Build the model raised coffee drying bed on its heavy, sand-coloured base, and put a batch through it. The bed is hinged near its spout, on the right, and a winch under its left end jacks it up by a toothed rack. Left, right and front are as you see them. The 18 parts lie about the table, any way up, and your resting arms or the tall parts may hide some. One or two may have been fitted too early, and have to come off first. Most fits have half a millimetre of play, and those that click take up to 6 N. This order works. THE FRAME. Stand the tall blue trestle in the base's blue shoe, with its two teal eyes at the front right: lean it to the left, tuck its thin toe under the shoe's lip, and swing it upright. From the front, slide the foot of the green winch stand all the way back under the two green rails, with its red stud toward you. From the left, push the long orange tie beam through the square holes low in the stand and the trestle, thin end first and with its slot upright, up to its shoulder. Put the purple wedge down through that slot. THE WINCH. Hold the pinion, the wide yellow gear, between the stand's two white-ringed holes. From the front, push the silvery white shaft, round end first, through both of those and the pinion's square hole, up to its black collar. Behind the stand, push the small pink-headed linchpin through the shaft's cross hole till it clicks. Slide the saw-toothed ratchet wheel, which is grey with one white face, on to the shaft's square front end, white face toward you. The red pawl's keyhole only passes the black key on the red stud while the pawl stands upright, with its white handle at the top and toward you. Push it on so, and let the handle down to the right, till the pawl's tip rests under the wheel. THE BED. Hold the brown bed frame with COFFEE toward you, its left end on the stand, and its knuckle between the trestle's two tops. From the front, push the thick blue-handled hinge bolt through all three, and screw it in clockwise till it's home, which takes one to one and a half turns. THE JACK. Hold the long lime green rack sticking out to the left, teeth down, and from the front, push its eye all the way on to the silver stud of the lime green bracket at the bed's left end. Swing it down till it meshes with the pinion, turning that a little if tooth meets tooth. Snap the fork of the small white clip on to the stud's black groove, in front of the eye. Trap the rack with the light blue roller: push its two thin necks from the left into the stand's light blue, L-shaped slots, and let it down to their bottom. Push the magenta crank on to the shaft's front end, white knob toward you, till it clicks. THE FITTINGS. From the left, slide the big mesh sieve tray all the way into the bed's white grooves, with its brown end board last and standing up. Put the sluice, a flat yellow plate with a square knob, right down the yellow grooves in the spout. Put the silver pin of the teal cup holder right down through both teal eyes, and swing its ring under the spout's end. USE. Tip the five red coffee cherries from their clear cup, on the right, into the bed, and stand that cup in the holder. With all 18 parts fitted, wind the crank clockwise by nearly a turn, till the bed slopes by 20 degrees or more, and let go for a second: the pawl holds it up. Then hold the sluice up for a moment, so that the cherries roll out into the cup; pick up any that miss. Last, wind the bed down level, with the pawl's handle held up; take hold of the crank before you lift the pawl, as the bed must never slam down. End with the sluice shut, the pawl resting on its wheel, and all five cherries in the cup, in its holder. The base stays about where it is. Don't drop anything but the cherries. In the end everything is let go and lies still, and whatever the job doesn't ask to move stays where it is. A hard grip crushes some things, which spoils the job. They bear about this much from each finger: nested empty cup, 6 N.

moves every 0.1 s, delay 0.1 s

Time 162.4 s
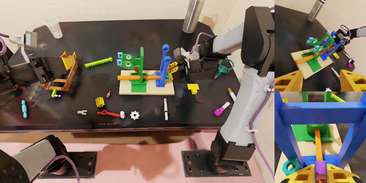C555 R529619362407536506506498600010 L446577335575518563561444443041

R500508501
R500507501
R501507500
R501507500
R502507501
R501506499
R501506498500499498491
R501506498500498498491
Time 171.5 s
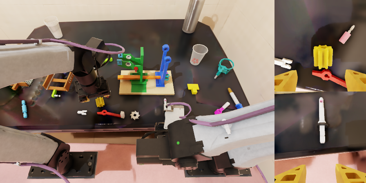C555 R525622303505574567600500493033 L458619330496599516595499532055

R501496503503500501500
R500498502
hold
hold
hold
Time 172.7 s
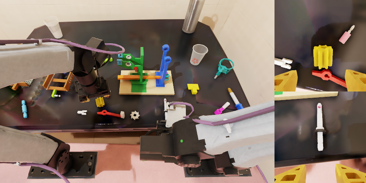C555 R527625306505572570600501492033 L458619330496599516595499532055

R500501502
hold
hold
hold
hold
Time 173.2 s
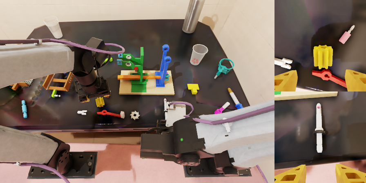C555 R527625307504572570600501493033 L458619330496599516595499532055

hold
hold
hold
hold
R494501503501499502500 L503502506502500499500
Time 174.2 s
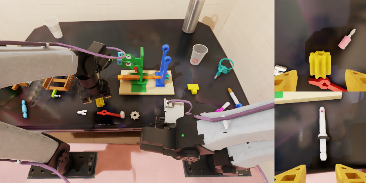C555 R526628311503570571600503493033 L459627330496599516595499532055

R498514513500499499500 L499514505
R501513509499500498500 L500506506
R500509504 L500501506
R498506501 L500501505
R496504499 L499501504
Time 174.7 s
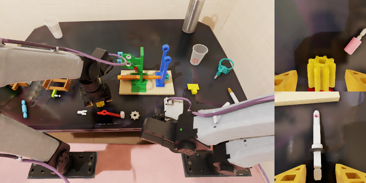C555 R528631315505570572600500492033 L459630331496599516595499531055

R497504499 L499501504
R497504499 L499501503
R498504499 L499501502
R498503499
R498502499
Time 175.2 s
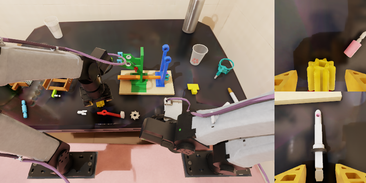C555 R527632315505570572600500493033 L459630331496599516595498531055

R499501498
R499501498
hold
hold
hold
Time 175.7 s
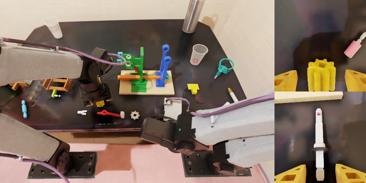C555 R527632315505570571600500493033 L459630332496599516595498531055

hold
hold
R499499500501500501467 L501499500501500500460
R499499500501500501467 L500500500501500500460
R499499500501500500488 L500499500501500500464
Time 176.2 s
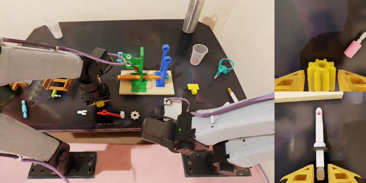C555 R527632315505571571600501493009 L459630332497599516595498531030

R500499501501500500493 L500499500500500500470
R500499501500501500493 L500500500500500501470
R500499501501501500493 L500500499500500501470
R505498499500500497493 L498498495498500501490
R511497497499500494493 L496496490495499502490
R510487498499501494493 L497486491496499502490
R508477499499500496493 L498476494497500501490
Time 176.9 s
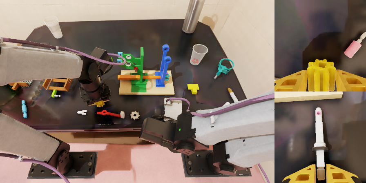C555 R528632315506571570600498493009 L458630331496599514595499531031

R500472501500500500493 L501471501501500500490
R495472502501500503493 L503469507504500498490
R498483501 L503477504503500499490
R502491500 L501485501
R503495499 L500490499
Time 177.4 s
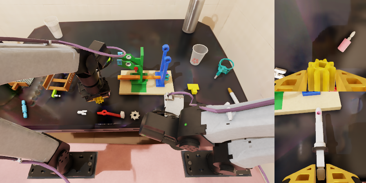C555 R526625315504570571600502493009 L459624332497599516595498531031

R502495499 L500490499
R501494500 L500490500
R500495501 L501490501
R500496501 L501491501
L500494501
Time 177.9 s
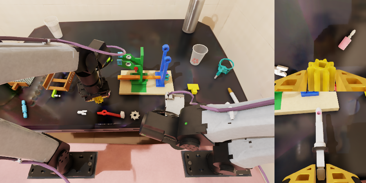C555 R527624315505571571600501493009 L459622332496599516595498531031

L500497500
hold
hold
hold
hold
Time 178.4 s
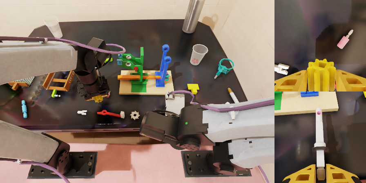C555 R527624315505571571600501493009 L459621332497599516595498531031

L498498496499500501490
L496497491497500501490
L496486489495500502490
L497476489494500502490
R503498499500500499493 L500461495495501502490
R507496498499500496493 L502452497495502502490
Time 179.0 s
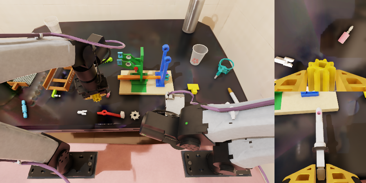C555 R527623315505571571600500493009 L459614331495599513595500532031

R498490500500501502493 L505447500496503502490
R488484502501501507493 L506448502497503502490
R473483505502501517493 L507455502495505502490
R462484507502502525493 L508462504493506504490
R448486510503502536493 L517471515492510504490
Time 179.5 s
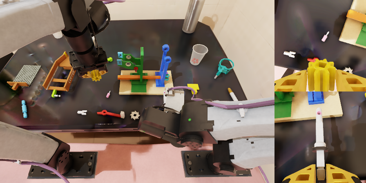C555 R523618316499569572599509493009 L463589337499598519596496529031

R434483513504502546493 L526475524493514504490
R426476516505502554493 L538485537494516504490
R425473516504501558493 L545494545496518503490
R434471514504500557493 L546508544496517502490
R440467511504498557493 L543518540497515502490
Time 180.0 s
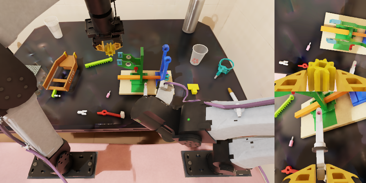C555 R501611321466556576581559493008 L479577355501598521599496513031

R451464508504496552493 L533524528497512502490
R460462506504495547493 L527526522497510502490
R471469507503494537493 L519528515498508501490
R479477507502494528493 L516529515499506500490
R489487510501496519493 L509531507498504501490
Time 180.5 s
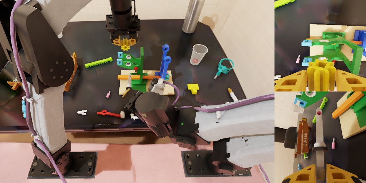C555 R489603325445533577549587497008 L488582363502598521600498504031

R495493512500498513493 L505535501496504502490
R497496508500498510493 L504531500495504502490
R496498502500497508493 L505520502498503501490
R494497497500496507493 L506512505500503499490
R494498496500496507493 L506512504500503499490
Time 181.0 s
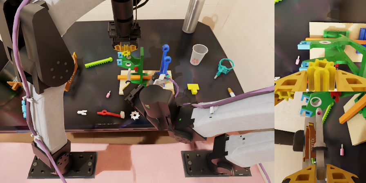C555 R489601329444529578543590497009 L488588362500598517600500503031

R495499496500497506493 L506512503499503500490
R495499497500497506493 L505512503499503500490
R496498497500497506493 L504510502
R496496498500498505493 L503510502
R497494499501499505493 L502508501
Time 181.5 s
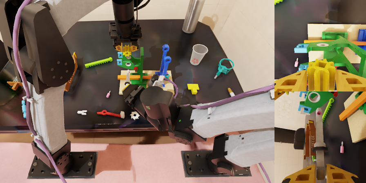C555 R488602328442528576541591497008 L488589363500598518600499501031

R498495500501500503493 L502505501
R499497500 L501505500
R500500500 L500504500
L500503499
hold
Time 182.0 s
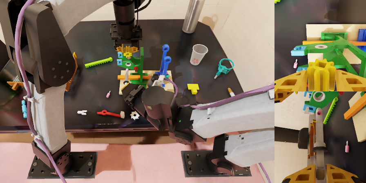C555 R488601329441526576538593498008 L489591363501598517600499501031

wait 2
L500501501
L501502503501500499490
L501505503
L501507503
L501507503
L501505504503500499490
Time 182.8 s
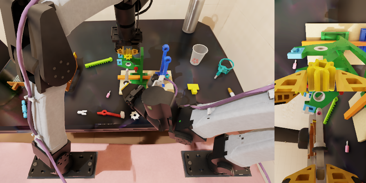C555 R488601329441526576538593498009 L489594363500599516600500501031

L501504504503500498490
L501503504503500498490
L501498504504500498490
L501497504504500498490
L500497503504500498490
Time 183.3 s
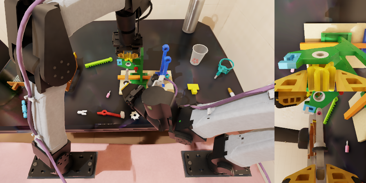C555 R488601329441526576538593498009 L489599364500599515600500500031

L500496503504500498490
L500495503504500498490
L500494503504500498490
L500494503504500498490
L499494501504500498490
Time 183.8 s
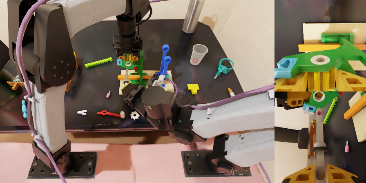C555 R488601329441526576538593498009 L489602364500599515600500500031

L498496500503499499490
L498496500503499499490
L498496500
L498496500
L498496500
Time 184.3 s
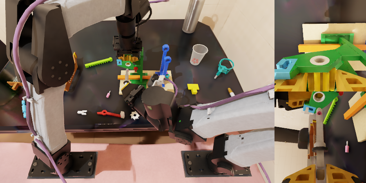C555 R488601329441526576538593498009 L489602363500599516600500499031

L498497500
L498497500
L498496500
L498497500
L498497500
R499499501500499501493 L497495500501499499490
R498498503500498501493 L496494500
R498498506 L497494501
R498497510501497501493 L497494501501498498490
R497497511501497501493 L497495501
R497495511501497502493 L497496500
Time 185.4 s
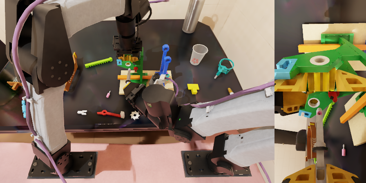C555 R490603332443529577541591496009 L489602363500599516600500499031

R494491507502497503493 L498496500
R492488504502496504493 L498496500
R490486501503496505493 L497496500
R490486501503496505493 L497496500
R490485501503496505493 L497496500
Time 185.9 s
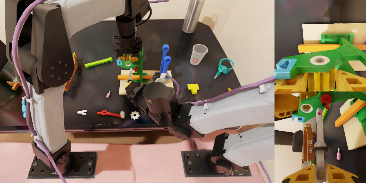C555 R491605333444530577543590495009 L489602363500599516600500499031

R490485501503496505493 L498496500
R491485502503497505493 L498496500
R493487502502498504493 L498496500
R495490502501499503493 L497496500
R498495501 L497496500
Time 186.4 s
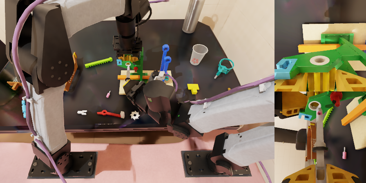C555 R488602333441527576539592498009 L489602363500599516600500499031

L498496500
L498496500
L498496500
L497493500500498499490
L497491500
L497490500
L498490501
L498490501
L498490501
L498491502
L499492502
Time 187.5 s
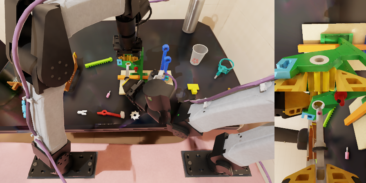C555 R488601334440526576539592499009 L490601364501599516600499499031

L499495502
L498499501
L498501501
L498503500
L498503500
L498503500
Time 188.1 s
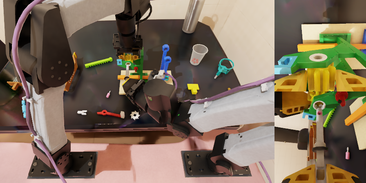C555 R488601334440526576539592499009 L490600364502599516600498499031

L498502500
L498503500
L498503500
L498502500
hold
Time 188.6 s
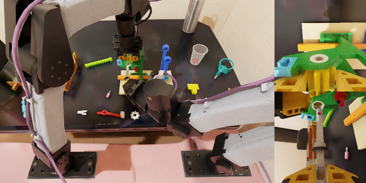C555 R488601334440527576539592498009 L489601363501599515600499500031

L498499501
L498498501
L499498501
L499497500
L500497500
L500497500
L500497500
L500497500
L500497500
L500497500
L500497500
L500498500
L500498500
L500498500
L500498500
hold
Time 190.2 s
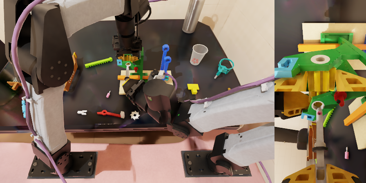C555 R488601334440527576539592498009 L489601363501599516600499501031

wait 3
R500499500501500501493
R499498501
R499498503
R500498506
R500498507
R500499506
R498500503
